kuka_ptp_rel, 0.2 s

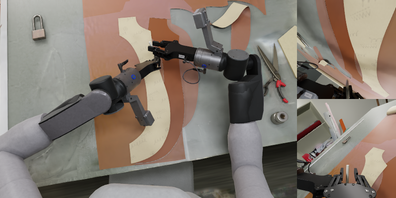R joints 26 14 -8 -87 27 56 52, 519 -10 124, 33 92 -23, 75 -40 -53, 29. L joints -48 38 58 -114 62 -12 -56, 484 -16 96, 65 -48 -59, 9 82 -57, 7. Camera 143 0 851, 27 1 -96, 1 -100 -1

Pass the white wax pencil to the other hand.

R: PTP_REL {A1 0.07, A2 -0.32, A3 -0.22, A4 0.20, A5 -0.17, A6 -0.20, A7 -0.25}
R: GRIP(27.9)
L: PTP_REL {A1 0.02, A2 -0.05, A3 -0.02, A4 0.07, A5 0.12, A6 -0.03, A7 0.05}
L: GRIP(0.0)
